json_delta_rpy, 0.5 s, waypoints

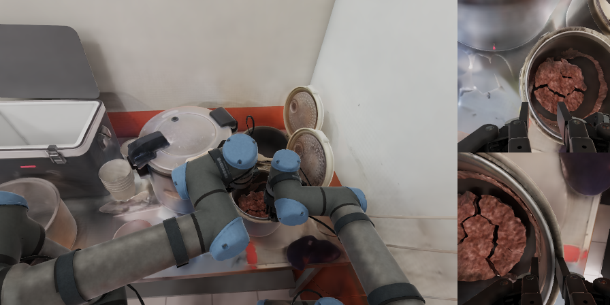R 333 -191 204, 0 1 -100, -99 -16 0, 20. L 367 -74 345, 35 -5 -94, 38 -90 19, 30. Camera -81 -9 999, 68 -5 -73, -5 -100 1

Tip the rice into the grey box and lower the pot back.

{"right": {"position": {"x": 0.6, "y": 0.0, "z": 4.3}, "rotation": {"roll": 0.0, "pitch": -0.1, "yaw": 0.0}, "grip": 0.00}, "left": {"position": {"x": -0.3, "y": -0.1, "z": 0.1}, "grip": 0.35}}
